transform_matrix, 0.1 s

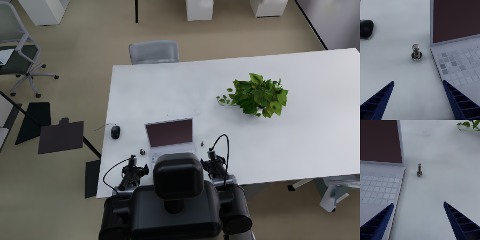R 347 -221 109, 79 11 -60, 16 -99 2, 91. L 349 224 101, 79 -11 -60, -16 -99 -3, 91. Camera -122 -30 1334, 53 -2 -85, -9 -100 -3
right matrix: 0.592 0.161 0.790 0.347 0.114 -0.987 0.115 -0.221 0.798 0.022 -0.603 0.109; gripper: 0.091
left matrix: 0.591 -0.156 0.792 0.349 -0.113 -0.987 -0.110 0.224 0.799 -0.025 -0.601 0.101; gripper: 0.091

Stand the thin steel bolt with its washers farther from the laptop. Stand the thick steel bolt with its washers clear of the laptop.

right matrix: 0.626 0.160 0.763 0.377 0.109 -0.987 0.118 -0.217 0.772 0.010 -0.635 0.106; gripper: 0.050
left matrix: 0.625 -0.154 0.766 0.374 -0.111 -0.988 -0.108 0.223 0.773 -0.018 -0.634 0.102; gripper: 0.057
